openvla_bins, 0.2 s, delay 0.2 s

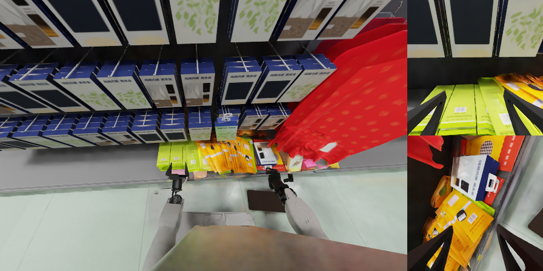R 439 254 862, 4 -27 96, 29 92 25, 71. L -160 184 820, -1 -91 41, 100 -1 0, 89. Base. Camera 1038, 0 -54 -84

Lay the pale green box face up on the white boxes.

121 114 115 135 125 99 178 128 128 128 128 128 128 253 128 128 128
